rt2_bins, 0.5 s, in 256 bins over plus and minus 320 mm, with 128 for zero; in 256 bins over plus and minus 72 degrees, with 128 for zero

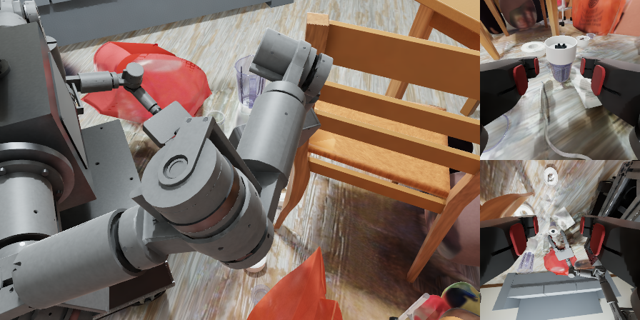R 435 -143 450, -9 38 -92, -100 -2 9, 106. L 439 196 108, 38 -81 -45, -92 -40 -7, 106. Camera 190 -667 1179, 27 60 -76, 91 -41 0

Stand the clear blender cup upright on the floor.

0 128 128 128 128 128 128 1 127 129 130 127 128 128 1
